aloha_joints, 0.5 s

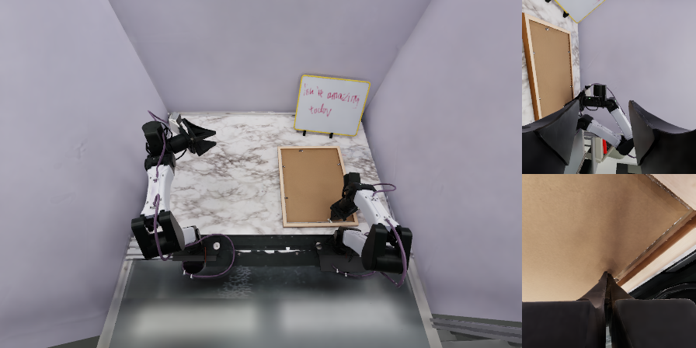R joints -7 62 30 -56 2 52, 122 -296 25, 2 -3 -100, -85 -52 0, 0. L joints 14 71 58 -1 66 -73, 328 214 326, 61 -78 -12, 2 -13 99, 60. Camera -187 38 959, 49 -1 -87, 0 -100 1
[0.241, 1.247, 1.011, -0.012, 1.145, -1.278, 0.68, -0.116, 1.089, 0.524, -0.982, 0.035, 0.902, 0.00]

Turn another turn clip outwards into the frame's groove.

[0.241, 1.247, 1.011, -0.012, 1.145, -1.278, 0.69, -0.128, 1.055, 0.509, -0.989, 0.034, 0.987, 0.00]
